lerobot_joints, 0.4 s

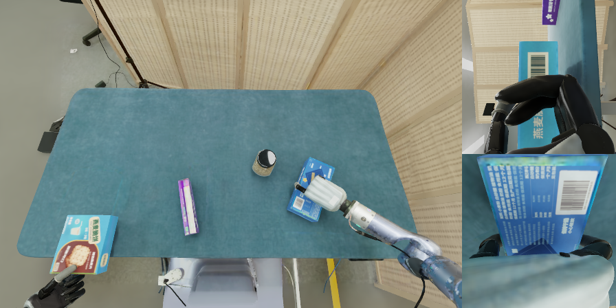R joints 33 -86 -5 -40 -119 71 -3, 406 -313 45, 27 -12 -96, 43 90 1, 95, tips 2 78 130, -8 161 134, -17 81 89, -32 82 77, -48 76 69. L joints -18 -71 45 -61 108 70 -180, 155 431 67, 92 -40 1, 1 0 -100, 49, tips 11 90 122, 30 135 142, 39 79 103, 47 79 80, 67 76 77. Camera 268 -17 741, 36 0 -93, 2 -100 1
{"right_j1.pos": 33.3, "right_j2.pos": -86.3, "right_j3.pos": -4.5, "right_j4.pos": -40.4, "right_j5.pos": -119.0, "right_j6.pos": 70.7, "right_j7.pos": -2.5, "right_grip.pos": 92, "right_thumb_x.pos": 1.7, "right_thumb_y.pos": 77.8, "right_thumb_z.pos": 130.0, "right_index_x.pos": -8.3, "right_index_y.pos": 160.5, "right_index_z.pos": 133.6, "right_middle_x.pos": -17.2, "right_middle_y.pos": 80.7, "right_middle_z.pos": 89.1, "right_ring_x.pos": -32.4, "right_ring_y.pos": 81.8, "right_ring_z.pos": 77.1, "right_little_x.pos": -48.4, "right_little_y.pos": 76.4, "right_little_z.pos": 69.1, "left_j1.pos": -18.2, "left_j2.pos": -71.3, "left_j3.pos": 44.6, "left_j4.pos": -60.6, "left_j5.pos": 108.0, "left_j6.pos": 69.7, "left_j7.pos": -180.1, "left_grip.pos": 47, "left_thumb_x.pos": 11.4, "left_thumb_y.pos": 89.7, "left_thumb_z.pos": 122.1, "left_index_x.pos": 29.8, "left_index_y.pos": 134.8, "left_index_z.pos": 142.0, "left_middle_x.pos": 39.1, "left_middle_y.pos": 79.4, "left_middle_z.pos": 102.9, "left_ring_x.pos": 47.3, "left_ring_y.pos": 79.3, "left_ring_z.pos": 79.7, "left_little_x.pos": 66.5, "left_little_y.pos": 75.9, "left_little_z.pos": 77.1}

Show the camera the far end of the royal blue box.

{"right_j1.pos": 34.8, "right_j2.pos": -75.1, "right_j3.pos": -2.9, "right_j4.pos": -56.7, "right_j5.pos": -117.7, "right_j6.pos": 67.2, "right_j7.pos": -8.3, "right_grip.pos": 62, "right_thumb_x.pos": 1.7, "right_thumb_y.pos": 77.6, "right_thumb_z.pos": 130.1, "right_index_x.pos": -8.2, "right_index_y.pos": 161.0, "right_index_z.pos": 133.4, "right_middle_x.pos": -17.2, "right_middle_y.pos": 80.7, "right_middle_z.pos": 89.1, "right_ring_x.pos": -32.4, "right_ring_y.pos": 81.8, "right_ring_z.pos": 77.1, "right_little_x.pos": -48.3, "right_little_y.pos": 76.4, "right_little_z.pos": 69.0, "left_j1.pos": -14.2, "left_j2.pos": -78.7, "left_j3.pos": 43.9, "left_j4.pos": -50.2, "left_j5.pos": 107.4, "left_j6.pos": 69.0, "left_j7.pos": -182.8, "left_grip.pos": 19, "left_thumb_x.pos": 11.5, "left_thumb_y.pos": 89.6, "left_thumb_z.pos": 122.3, "left_index_x.pos": 29.8, "left_index_y.pos": 134.9, "left_index_z.pos": 142.0, "left_middle_x.pos": 39.1, "left_middle_y.pos": 79.4, "left_middle_z.pos": 102.9, "left_ring_x.pos": 47.3, "left_ring_y.pos": 79.3, "left_ring_z.pos": 79.7, "left_little_x.pos": 66.5, "left_little_y.pos": 75.9, "left_little_z.pos": 77.1}
